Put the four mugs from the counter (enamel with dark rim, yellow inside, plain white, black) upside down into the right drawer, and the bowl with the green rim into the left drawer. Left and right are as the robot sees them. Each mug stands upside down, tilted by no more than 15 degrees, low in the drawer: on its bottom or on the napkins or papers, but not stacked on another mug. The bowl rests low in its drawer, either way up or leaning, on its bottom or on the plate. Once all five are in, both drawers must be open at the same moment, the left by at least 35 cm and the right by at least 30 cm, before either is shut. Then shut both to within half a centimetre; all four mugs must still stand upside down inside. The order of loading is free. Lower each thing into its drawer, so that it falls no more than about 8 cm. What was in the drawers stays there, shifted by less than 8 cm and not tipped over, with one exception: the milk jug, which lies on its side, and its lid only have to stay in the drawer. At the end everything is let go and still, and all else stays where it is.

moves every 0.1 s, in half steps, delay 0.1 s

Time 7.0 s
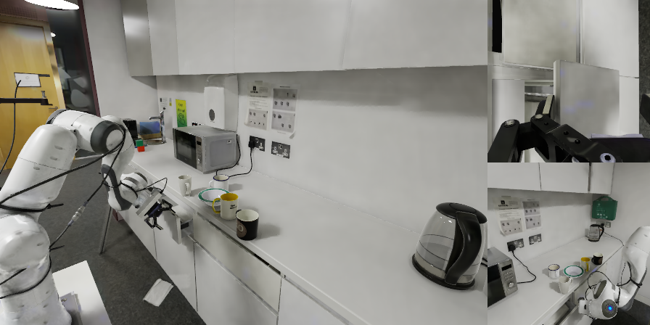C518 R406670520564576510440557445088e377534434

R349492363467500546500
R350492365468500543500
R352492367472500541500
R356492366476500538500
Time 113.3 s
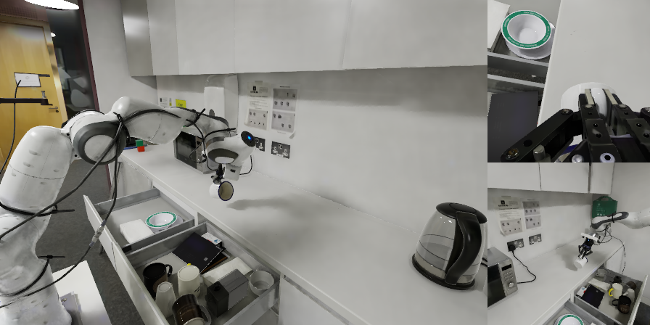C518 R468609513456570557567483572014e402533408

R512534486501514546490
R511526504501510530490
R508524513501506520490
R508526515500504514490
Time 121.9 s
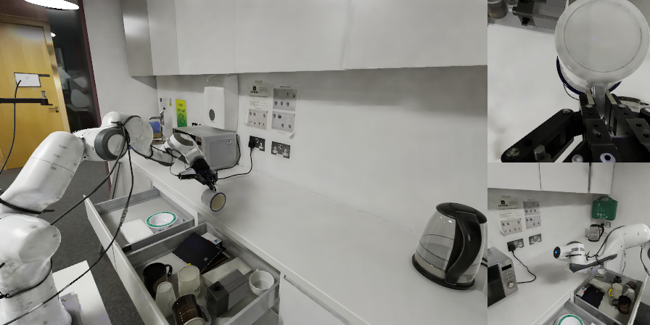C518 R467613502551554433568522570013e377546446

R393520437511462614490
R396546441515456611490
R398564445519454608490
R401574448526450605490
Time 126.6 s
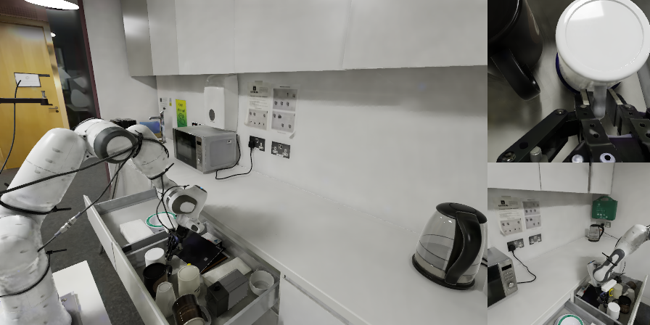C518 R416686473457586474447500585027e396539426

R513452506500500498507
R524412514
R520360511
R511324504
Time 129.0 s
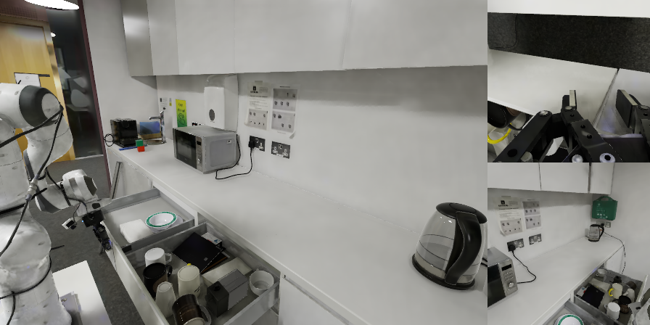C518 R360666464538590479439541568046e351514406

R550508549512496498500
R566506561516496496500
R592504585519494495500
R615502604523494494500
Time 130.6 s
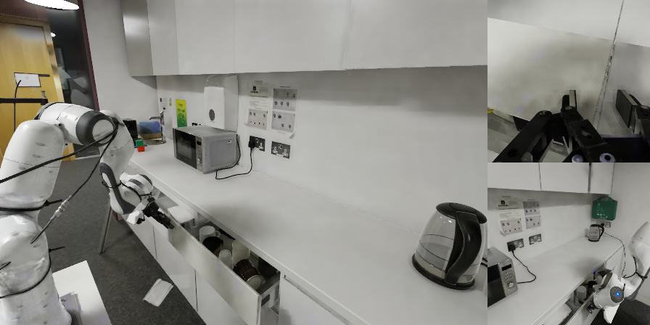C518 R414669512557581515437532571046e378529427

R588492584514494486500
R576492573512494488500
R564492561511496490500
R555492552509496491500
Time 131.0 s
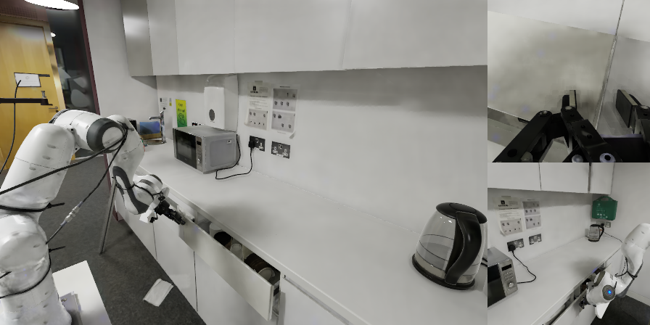C518 R425670521561577520437532571046e382534432

R548492547509496491500
R545492544509494493500
R541492540507494493500
R538492539507496493500
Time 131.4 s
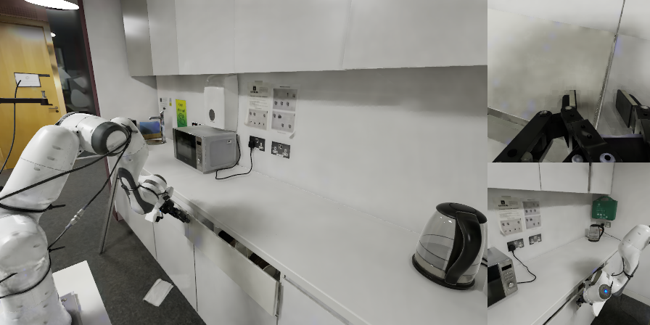C518 R429670525562575522437531571046e384536433

R536492537505496495500
R536492535505496495500
R536492535503496495500
R536492535503494495500
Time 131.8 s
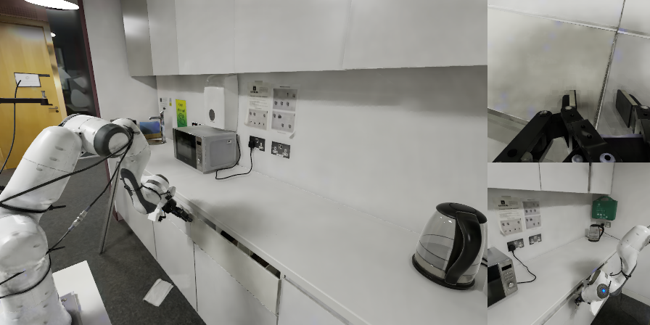C518 R432670528563574522438531572046e385538434

R531492532503494495500
R527492528503494495500
R522492523501494496500
R519492521501494496500
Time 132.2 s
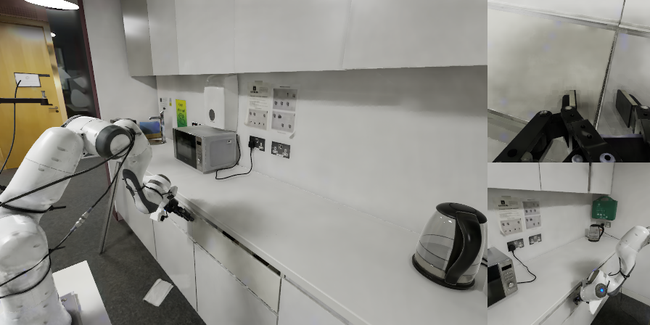C518 R434670529563574522439531573046e386539435

R517492520501494496500
R517492518502494498500
R515492518502494498500
R515492516502494498500
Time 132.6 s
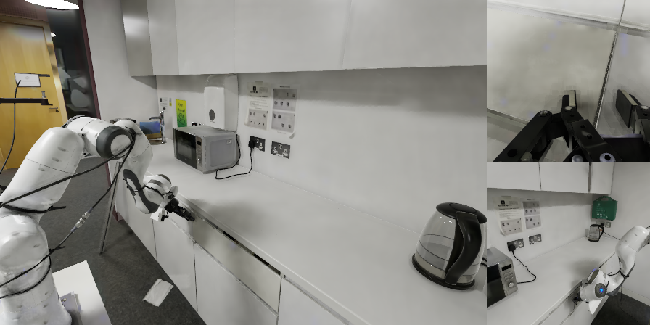C518 R434670530564574522438531572046e386539435

R513492516502494498500
R512492514502494498500
R512492514
R512492514
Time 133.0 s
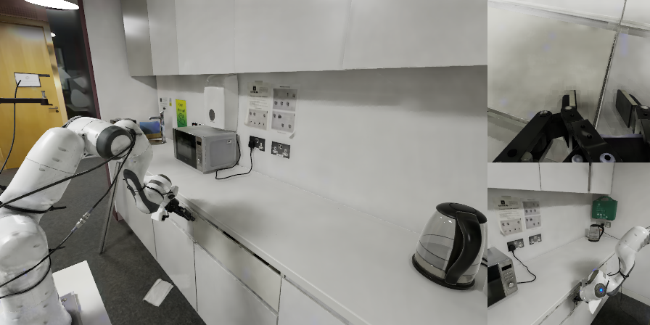C518 R434670530564574523438532572046e386539435

R512492514
R512492514
R512492514
R512492514
R512492514
R512492514
R512492514
R484482488504496497512
R456472464504496497512
R428454438504498499539
R401438412502500500530
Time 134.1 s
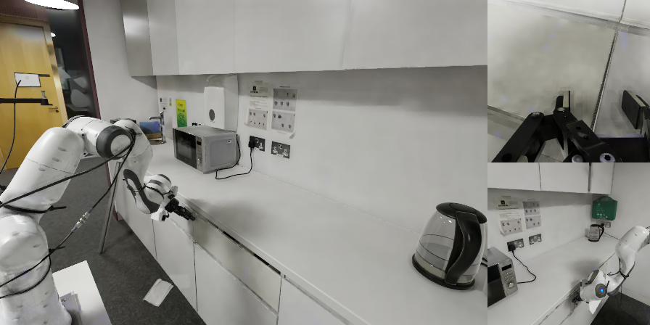C518 R433669530564573524437532571058e385538435

R415442418502500500530
R441454430502502498521
R467470442500504498512
R481486452
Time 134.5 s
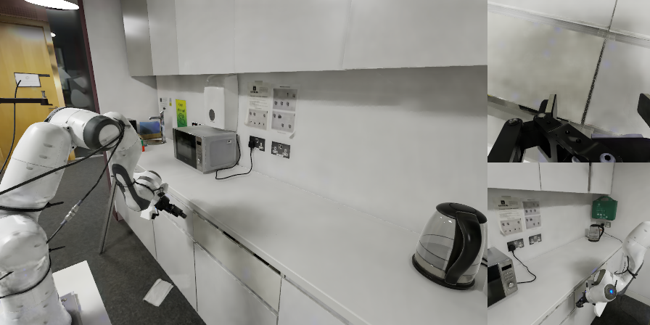C518 R424663525563573526436531570086e380531430

R484492460
R484494464
R487494470
R490494477
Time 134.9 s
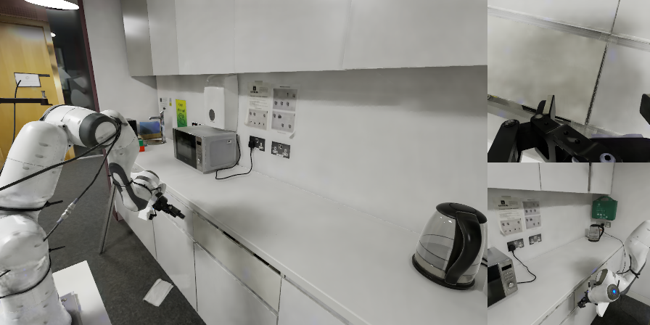C518 R423662522564573526436531571088e379529428

R494494487
R495496497
hold
R499502504
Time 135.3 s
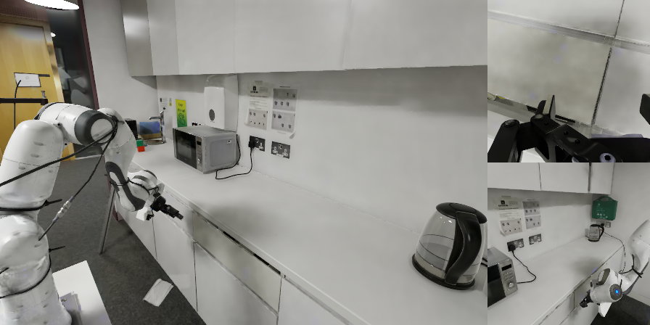C518 R422661519564573524437531571088e377528427

R499504504
R501504504
R501504504
R501504504
R501504504
R501504504
R501504504
R501504504
R501504504
R501504504
R501504504
R503502506
R503502504
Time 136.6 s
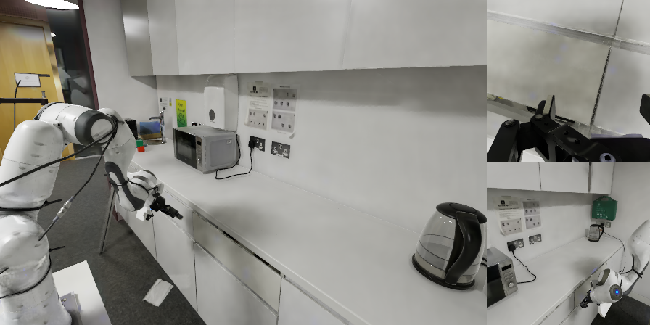C518 R422661519564573524437531571088e377528427

hold
hold
hold
hold
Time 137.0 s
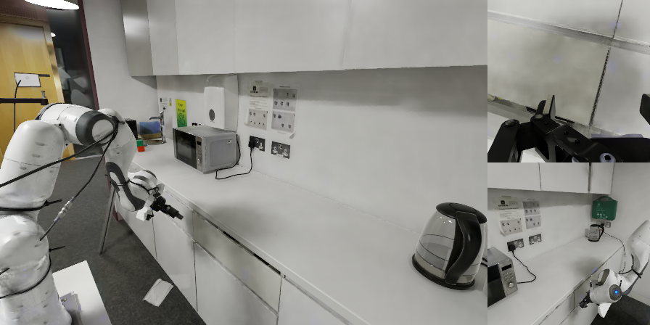C518 R422662519564573524437531571088e377528427

done
